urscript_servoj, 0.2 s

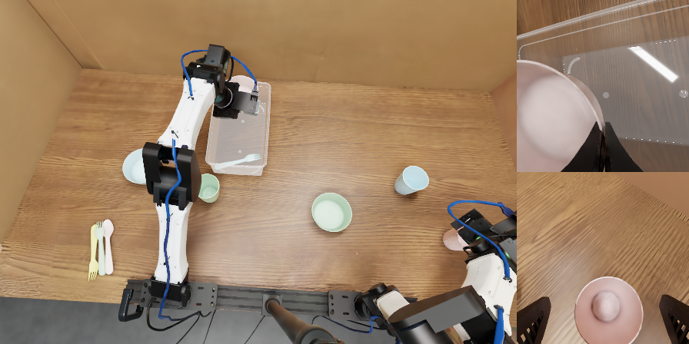R joints -58 73 39 -14 -6 -6, 201 -536 131, 46 -52 -72, -75 -66 0, 93. L joints -8 137 130 -64 16 88, 535 134 128, 28 -31 -91, -94 10 -32, 4. Camera 29 50 862, 38 1 -92, 6 -100 1
servoj([-1.0200, 1.2755, 0.6784, -0.2393, -0.1131, -0.1010]) # right
rq_move(2) # right
servoj([-0.1316, 2.3991, 2.2747, -1.1132, 0.2748, 1.5389]) # left
rq_move(245) # left

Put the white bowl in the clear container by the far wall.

rq_move(1) # right
servoj([-0.1463, 2.5279, 2.2897, -1.0891, 0.2640, 1.5673]) # left
rq_move(255) # left
